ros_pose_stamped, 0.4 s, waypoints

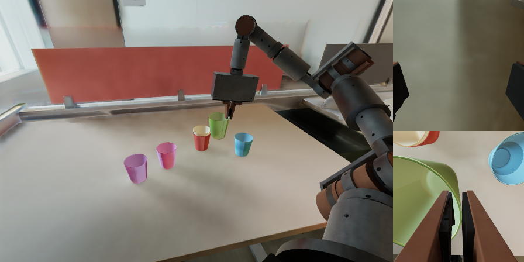R 563 -506 198, 3 9 -100, -50 -86 -9, 6. L 439 501 -473, 40 9 -91, 1 -100 -9, 72. Base. Head -36 29. Camera 129 -41 476, 70 -52 -48, -59 -81 0
right_pose: {position: {x: 0.5633, y: -0.5062, z: 0.1976}, orientation: {x: -0.964, y: 0.260, z: -0.002, w: 0.047}}
right_gripper: {position: 0.0061}
left_pose: {position: {x: 0.4394, y: 0.5010, z: -0.4731}, orientation: {x: -0.978, y: 0.006, z: -0.206, w: 0.045}}
left_gripper: {position: 0.0720}
base: {forward: 0.0000, left: 0.0000, turn_left: 0.000}
head: {pan: -0.628, tilt: 0.500}

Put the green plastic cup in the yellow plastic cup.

right_pose: {position: {x: 0.6472, y: -0.4975, z: 0.2037}, orientation: {x: -0.892, y: 0.449, z: -0.004, w: 0.044}}
right_gripper: {position: 0.0000}
left_pose: {position: {x: 0.4394, y: 0.5010, z: -0.4731}, orientation: {x: -0.978, y: 0.006, z: -0.205, w: 0.045}}
base: {forward: 0.0000, left: 0.0000, turn_left: 0.001}
head: {pan: -0.626, tilt: 0.498}
